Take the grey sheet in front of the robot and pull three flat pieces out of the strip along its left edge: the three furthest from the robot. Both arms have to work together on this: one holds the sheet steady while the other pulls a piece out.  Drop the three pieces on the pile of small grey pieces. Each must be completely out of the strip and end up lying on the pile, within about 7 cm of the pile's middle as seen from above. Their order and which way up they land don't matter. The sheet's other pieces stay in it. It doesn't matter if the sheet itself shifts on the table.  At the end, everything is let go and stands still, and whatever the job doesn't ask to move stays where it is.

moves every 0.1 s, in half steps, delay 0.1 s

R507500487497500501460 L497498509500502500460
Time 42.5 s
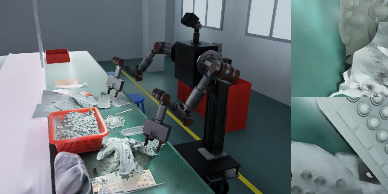C520 R430695792472596490418482554072e487670850 L508696579476596490416484552072e564677630

R517500476495500502460 L489492519500504500460
R534500453492502504460 L482490538498508499465
R548500430489504507464 L476488557498512499479e505504504
R564500404484502509481 L466486577498518499493e503504503
R574500386480504510500e438428556 L461484586496520499500
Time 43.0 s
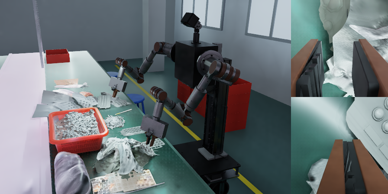C520 R437694780468593484421482558000e488672845 L505695588477597490420487558017e564677632

R578500381478504509500e356338595 L458484593497520497500
R583504391481504510500e360344531 L460486596497522497500e489494513
R593508382481504512500e409412451 L457488597499522497500e491496501
R588502376480502514500e470496400 L458490593497522497500
R583496374479500512500 L458492593496520499500
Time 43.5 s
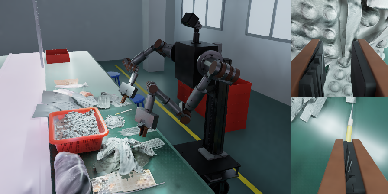C520 R456696748456584469427487566000e471654844 L495693612479597491432492573016e562676636

R586502376478504509500 L460494596498520499500e483488507
R588506376478504509500 L460500596499522497500e479490495
R590508377478502509500 L459504592495522496500
R589510381480502508500 L461508592497520497500
R587512380480504508500 L460514594499522497500e476482502
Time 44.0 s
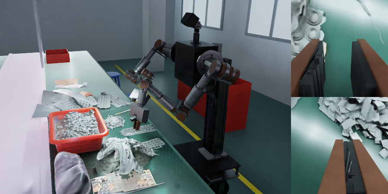C520 R477696715446571455430492571000e484670814 L484696637482598491447498585016e558672640

R584516381478504509500 L464524589497520497500e474484489
R583520385478504507500 L466530579494520498500
R571524402486502504500 L472534568498516499500
R561526418493500502500 L478534556500510500500e484490490
R546526436 L483530541e483492477
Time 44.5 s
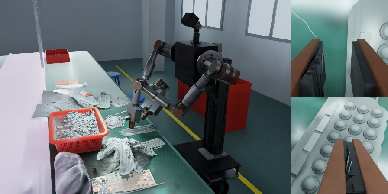C520 R495702685439558446433499574000e505677793 L476705658483598492462501592016e553669642

R534526451 L487526525
R521516469 L491516518
R514510484 L493506513e485494476
R509504493 L495498509e484494473
R505500498 L496492501
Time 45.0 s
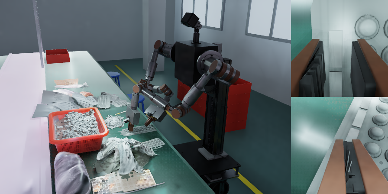C520 R501708676438557446433499574000e513676785 L474712664484598492463501593016e551668637

R504498499 L497492503
R504496501 L496492505
R504496499 L496492505
R504496499 L496492505
L497494503
L499496504
L499498502
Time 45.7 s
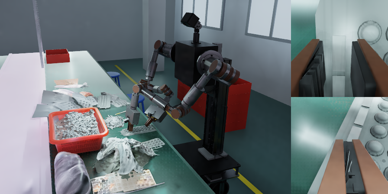C520 R501709676439557446433499574000e514677785 L474712663483598492463501593016e550668635

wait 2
R502510494500502500500 L498512499
R505520487498506499500 L495524496
R504520489 L498522495e490498467
R504518495 L499516497e485494459
R501510498 L498508495
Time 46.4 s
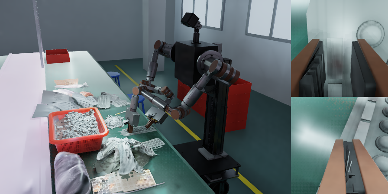C520 R502712674438557446435500576000e516677783 L473715663483598493463501593016e549668633

hold
hold
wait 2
R500504500
R500506500
R502504501
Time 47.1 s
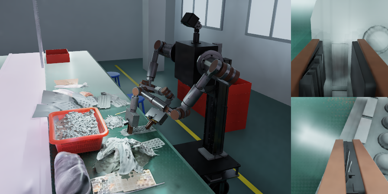C520 R502713674437557447435500576000e516677783 L473716663483598492463501593016e549668630

R502504501
hold
R500502500
R498504499
R500504500
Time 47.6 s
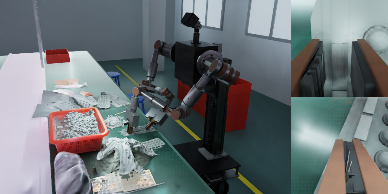C520 R502714674437557447435500576000e517677784 L473716663483598492463501593016e549668630

R500504500
hold
hold
R500502500
R499504502
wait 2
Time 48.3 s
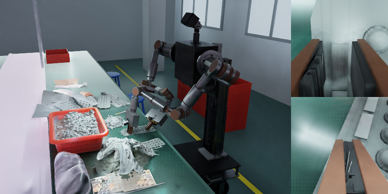C520 R502714674437557446435500576000e517677784 L473716663483598492463501593016e548668630

hold
R500502500
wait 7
R501500498
hold
R500502500
hold
hold
hold
hold
L500502500
L500506500
L500508500e490494475
L500506500e486490467
L499502497
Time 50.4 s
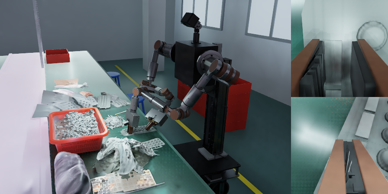C520 R502715673437556446435500576000e517677784 L473717664483598493463500593015e548667628

hold
L500502500
L500504500
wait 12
L500496500
L500492500
L501490498
L501488496e487488472
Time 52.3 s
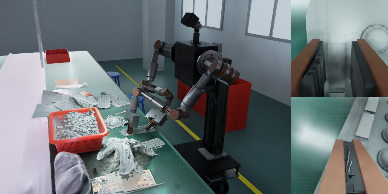C520 R502715673437556446435500576000e517677783 L473717663483598492463501593015e547666626

L501494498e486488474
L498498495
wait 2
L499502502
L499506502
L499508502
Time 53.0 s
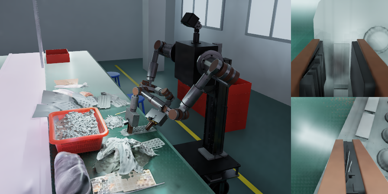C520 R502715673437556446435500576000e517677783 L473715662483598492463501593015e545664623

L499508502500502500500e491492482
L501508503e490490480
L501506498
L500504500
L500504500
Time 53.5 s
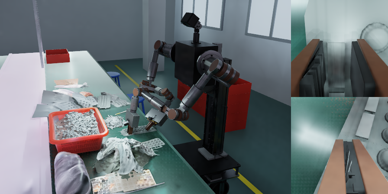C520 R502715673437556446435500576000e517677783 L473717663482598493464501593015e544664621

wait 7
L500502500
hold
hold
hold
hold
hold
hold
L499496502
L498492499
L499490497
L499488496502498501500
L499494497
Le494494494
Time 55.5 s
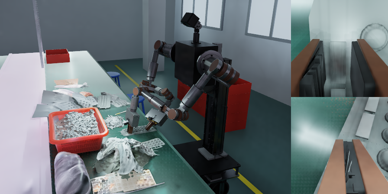C520 R502715673437556446435500576000e517677783 L473716663482598493464500593015e543663620

Le494494494
hold
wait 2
L500502500
L500506500
L500508500498500499500
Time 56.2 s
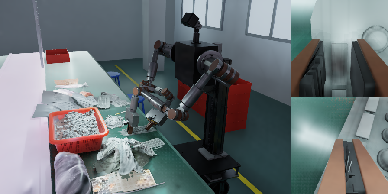C520 R502715673437556446435500576000e517677783 L473716663482598493463500593015e543663619

L500508500
L502506501
L500506500
L500504500
L500504500
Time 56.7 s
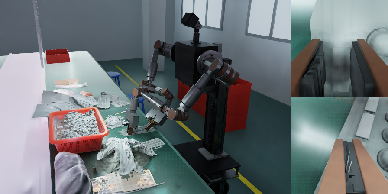C520 R502715673437556446435500576000e517677783 L473717662483598492463501593015e543663619

L500504500
L500504500
hold
L501502498
L500502500
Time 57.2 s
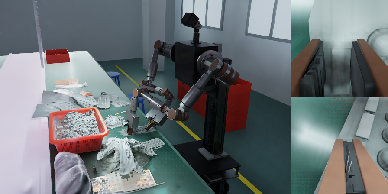C520 R502715673437556446435500576000e517677783 L473718662483598492463501593015e543663619

L500504500
hold
hold
L500500500
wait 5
L500500500500500500495
L500500500500500500495
L500502500500500500495
L500500500500500500495
L500500500500500500495
L500500500500500500507
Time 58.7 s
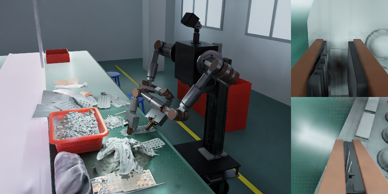C520 R502715673437556446435500576000e517677783 L472718662482598492463501593011e543663619

hold
L500496500
L500492500
L492490497
L483488494
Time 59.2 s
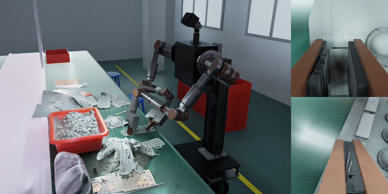C520 R502715673437556446435500576000e517677783 L473718662483598492463501593011e543662620

L469470498
L459452502
L449442537507502505500
L440440568513502511500
L438456592518502515500e470454536
